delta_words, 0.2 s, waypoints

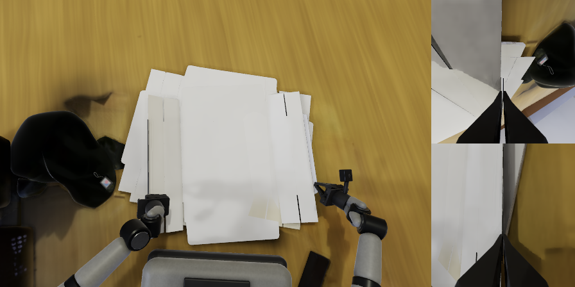R 397 917 24, -44 75 50, 88 47 7, 2. L -240 860 -20, -44 81 38, -89 -45 -8, 2. Camera 970, 0 98 20, 100 0 0

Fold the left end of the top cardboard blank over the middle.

R right 3 up 1 tipaway 0 close 2 L right 15 up 5 near 1 tipnear 1 tipleft 7 close 2
